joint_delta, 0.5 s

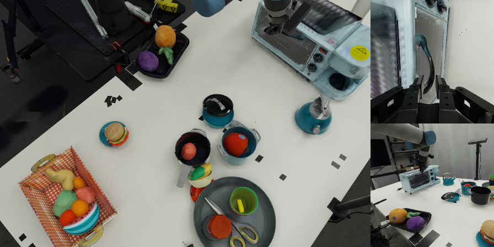R joints -182 -66 82 -106 -60 2, 660 232 218, 3 50 -87, -6 -86 -50, 20. Camera 928 -550 971, -31 34 -89, 74 67 0

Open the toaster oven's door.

R505508504482498506499
